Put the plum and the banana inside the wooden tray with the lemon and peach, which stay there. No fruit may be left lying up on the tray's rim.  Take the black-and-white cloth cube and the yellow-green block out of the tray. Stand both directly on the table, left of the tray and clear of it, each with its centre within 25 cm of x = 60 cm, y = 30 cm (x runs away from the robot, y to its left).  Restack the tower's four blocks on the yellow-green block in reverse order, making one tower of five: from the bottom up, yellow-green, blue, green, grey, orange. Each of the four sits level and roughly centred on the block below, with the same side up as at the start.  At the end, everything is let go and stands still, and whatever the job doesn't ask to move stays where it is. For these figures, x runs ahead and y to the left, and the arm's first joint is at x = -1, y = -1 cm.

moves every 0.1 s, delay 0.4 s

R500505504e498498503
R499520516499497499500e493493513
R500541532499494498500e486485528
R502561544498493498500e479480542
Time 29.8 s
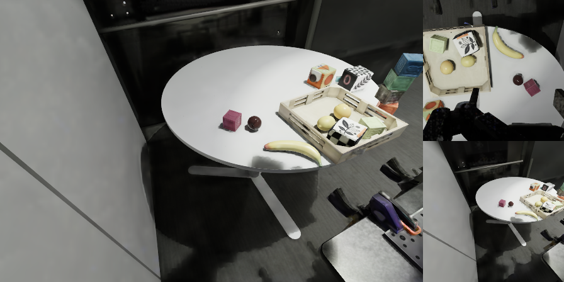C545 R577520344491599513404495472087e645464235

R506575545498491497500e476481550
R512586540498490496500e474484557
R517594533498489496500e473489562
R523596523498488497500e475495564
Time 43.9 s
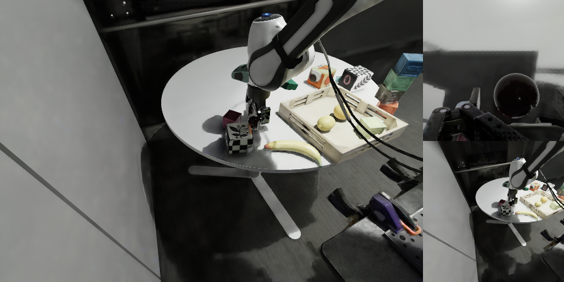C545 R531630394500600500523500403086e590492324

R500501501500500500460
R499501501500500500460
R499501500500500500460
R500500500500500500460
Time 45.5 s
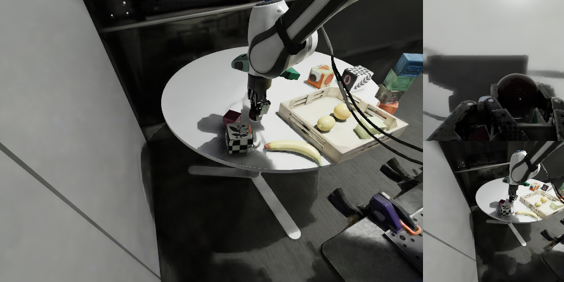C545 R533615397501600501518501402047e592487321

R501496502
hold
R500502499
hold
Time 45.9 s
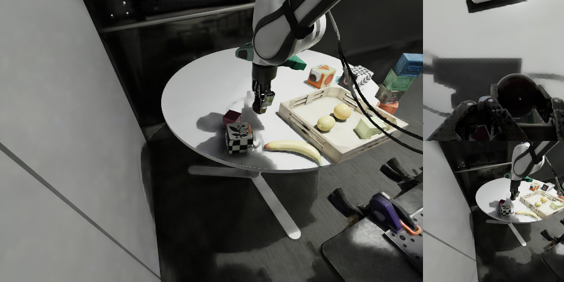C545 R534614397500600501516501401047e594483319

hold
hold
hold
R508500505500504500490e503500502
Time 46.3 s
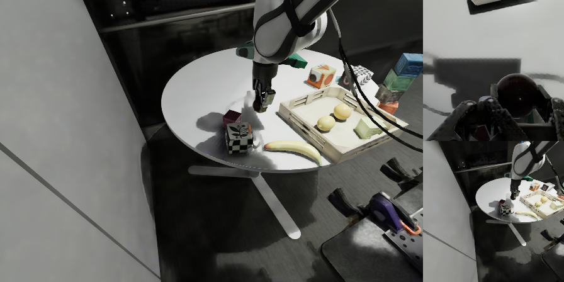C545 R534613396501600501516501401047e594483319

R530500516500514500490e511497504
R559499528500526500490e521493507
R582497532500535500490e529489506
R591495528500540500490e532486504
R591495521500541500490e531487501
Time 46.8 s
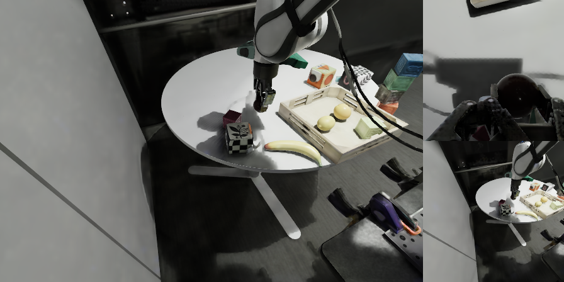C545 R539614399501600501507501400047e597482320

R584496514500537500490e528489499
R566497506500529501490e522491498
R537498501501518501490e512494497
R511499499501506500490e503497498
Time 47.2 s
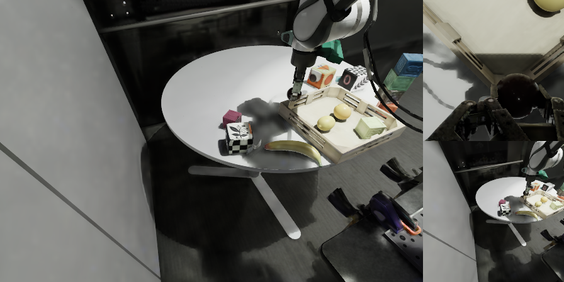C545 R572613411502600500457501410047e607479323

R498499498
R498499499
hold
hold
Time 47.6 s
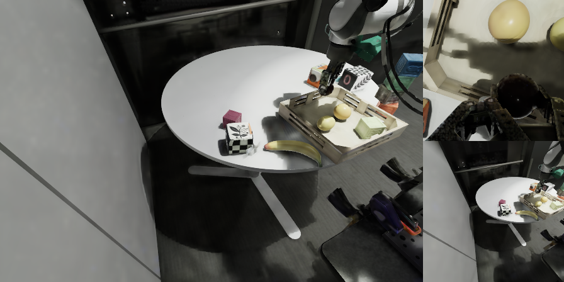C545 R596612414501600501427501431047e616476323

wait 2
R500513499
R500525499
R499525501
R498518503
R498512502
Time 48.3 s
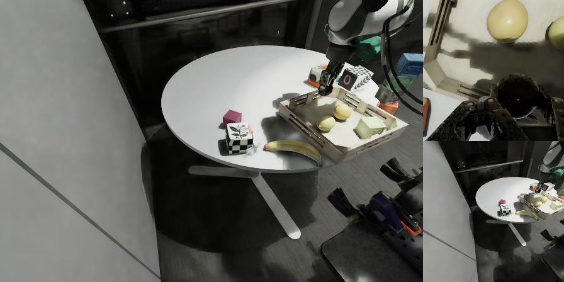C545 R596613413501600500427501431047e615477323

R499511500
R499512501
R499509501
R499510501
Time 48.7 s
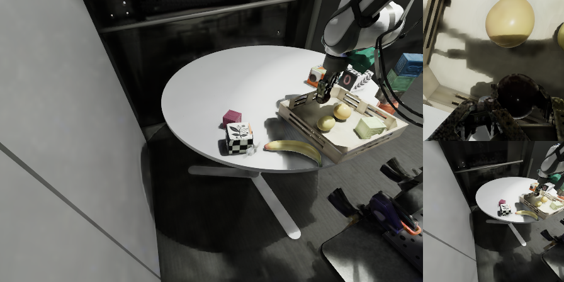C545 R596621413502600500427501431047e614480327

R499510502
R499506502
R499505501
R499507501
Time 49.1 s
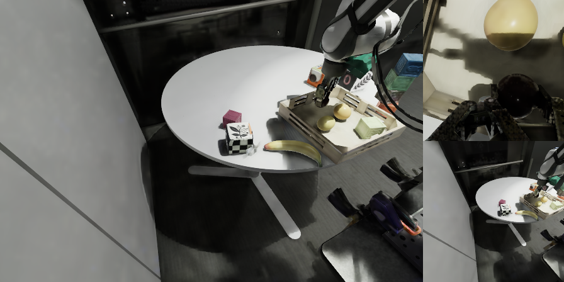C545 R596626413502600500427502431047e613482329

R499509501
R499507501
R499503501
hold
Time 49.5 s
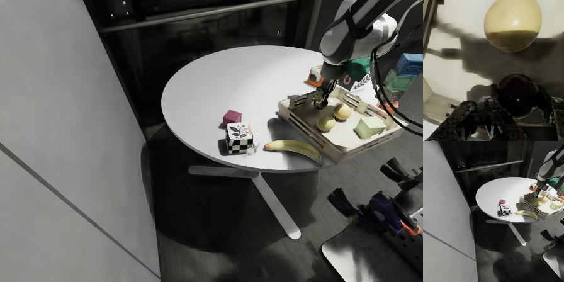C545 R596627413502600500427502431047e613484330

hold
hold
hold
hold
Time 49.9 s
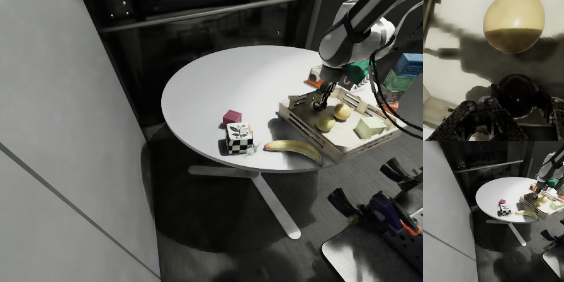C545 R596629413502600500427502431047e613485331

R500501500500500500539
R500500500500500500539
R500499500500500500539
R500499500500500500532
R500500500500500500524
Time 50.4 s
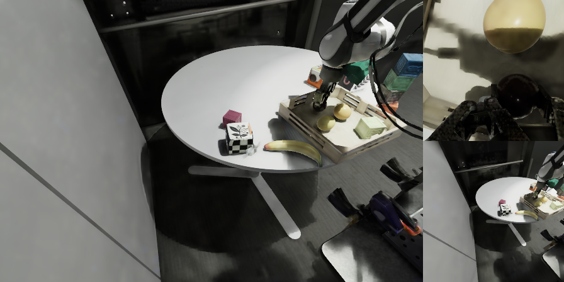C545 R596630413501600500427501431047e613485331

R500500500500500500515
R500500500500500500506
hold
hold
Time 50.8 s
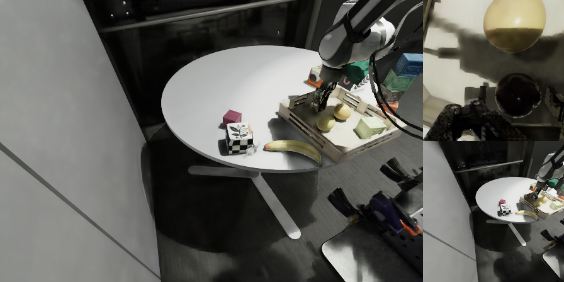C545 R596630413501600501427501431076e613485331

R500479500
R500459500
R507451490499505500500
R513461482499509499500
R518485476500512499500
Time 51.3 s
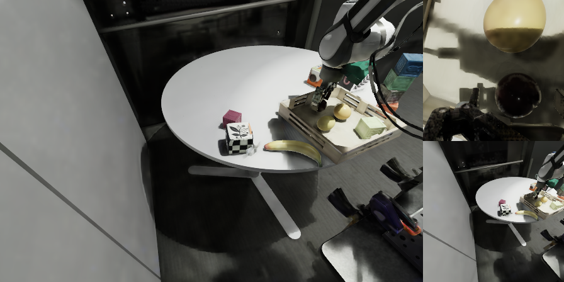C545 R596629414501600501427501431087e613484330

R518496474500514500500
R520502474500514500500
R520501475501514500500
R519499475501515499500
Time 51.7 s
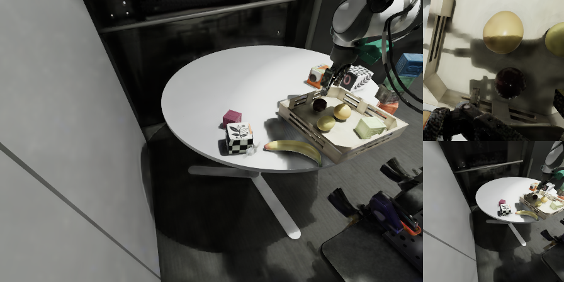C545 R599612409501600500421501439087e616474320

R519500473500515499500
R519500474500514500500
R520500475501514500500
R518499476501513500500
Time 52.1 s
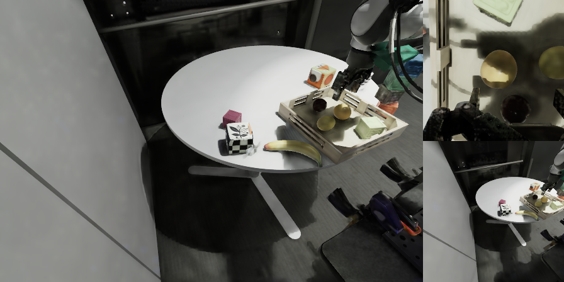C545 R608612397501600500408501460087e619468313

R514499480500511500500
R511499485500509500500
R506500492500504499500
R505500492501503499500
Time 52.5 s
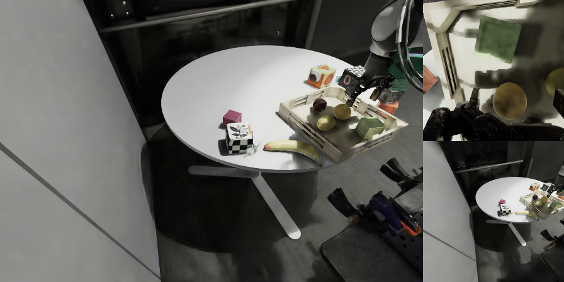C545 R616612387501600499402501480087e621465308

R505500492500505500500
R507500491500505500500
R505499494500504500500
R503499495501503500500
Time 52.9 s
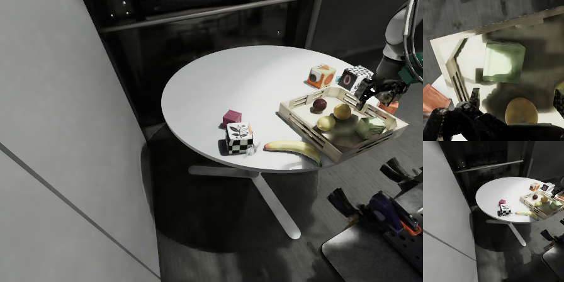C545 R619612383501600499401501488087e623463305

R505499494500503500500
R505499493500504500500
R504499495500503500500
R501500497
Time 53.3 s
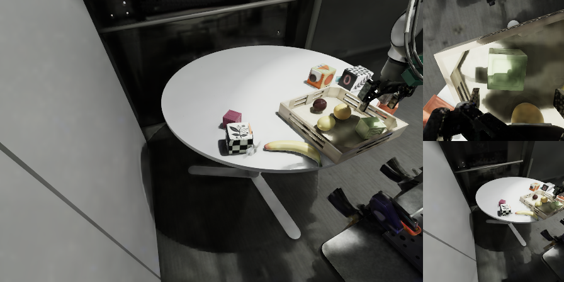C545 R621613380501600499400501494087e624462303

R500500499
hold
hold
R500508499500500500491
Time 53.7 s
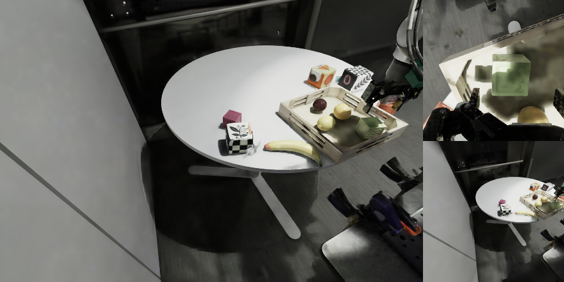C545 R623613378501600499400501498087e624462302

R501517499500499500491
R501524499500499499494
R501522501
R499511501500499500500
R500509501
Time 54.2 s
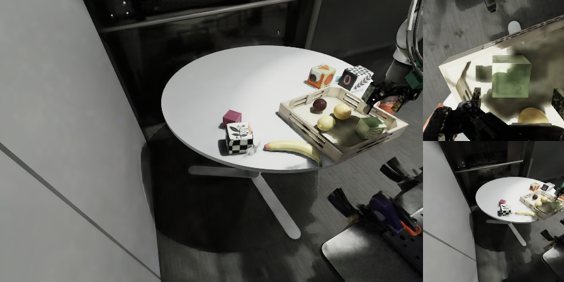C545 R623614377501600499400501498081e624462303

R501510501
R500513501
R500510502
R500507501
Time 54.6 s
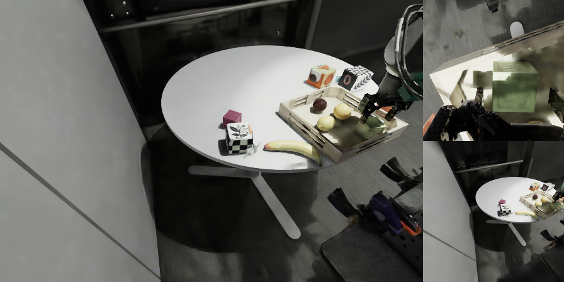C545 R623621377502600499400502497078e621466310

R501507501
R500508501
R500508501
R500504501
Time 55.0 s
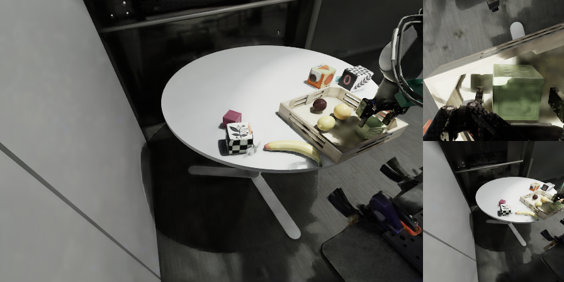C545 R623626377501600499400501497078e621468314

R500502501
hold
hold
hold
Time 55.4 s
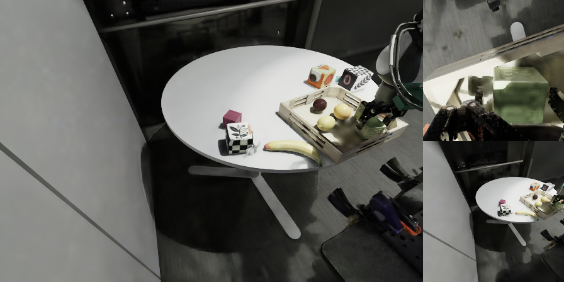C545 R623628377502600499400501497078e621469315

R500501500500500500460
R500501501500500500460
R500500501500500500460
R500500500500500500460
R500500499500500500460
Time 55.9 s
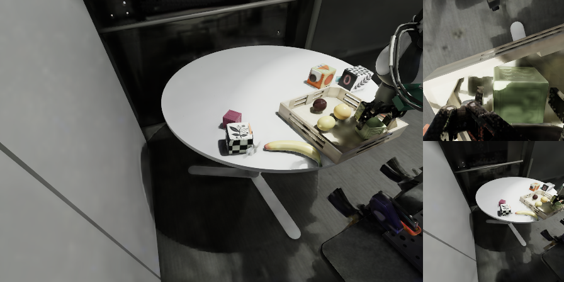C545 R623628377501600499400501497075e621470316

R500501499500500500460
R500490499500500500460
R500479499500500500460
R500456499
